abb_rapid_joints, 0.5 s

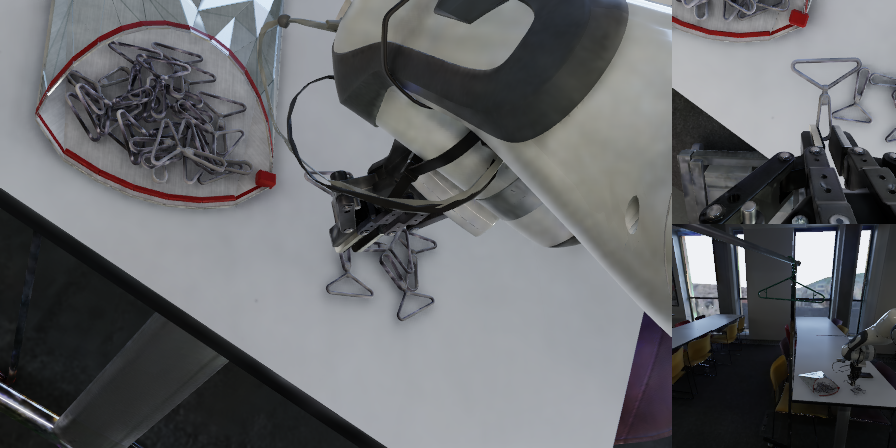R joints 7 35 -30 -109 27 136 140, 590 -217 91, 2 3 -100, 2 -100 -3, 13. Camera 302 210 696, 38 -52 -76, -22 -85 47
MoveAbsJ [7.4,34.6,-29.7,-108.5,27.4,136.3,140.3], vmax, fine, tool0;
g_MoveTo 12.7;

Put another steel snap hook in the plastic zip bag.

MoveAbsJ [8.6,34.1,-30.6,-109.6,25.4,136.7,143.1], vmax, fine, tool0;
g_MoveTo 0.0;
